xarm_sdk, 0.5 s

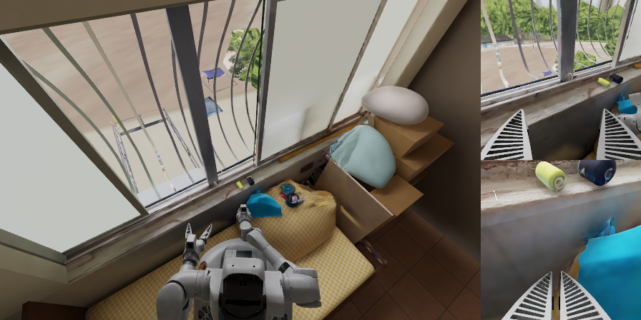R 581 17 288, 78 8 -63, 11 -99 1, 9. L 336 258 536, 92 1 -38, 1 -100 1, 119. Camera -104 -6 1675, 64 3 -77, 4 -100 -1
right.set_servo_cartesian([580.7, 17.4, 288.2, 179.2, -51.3, 7.2])
right.set_gripper_position(65)
left.set_servo_cartesian([336.3, 257.9, 536.4, 178.3, -67.5, 2.3])
left.set_gripper_position(844)

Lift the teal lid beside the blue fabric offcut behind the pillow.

right.set_servo_cartesian([585.5, 13.4, 266.7, 179.6, -51.3, 6.5])
right.set_gripper_position(68)
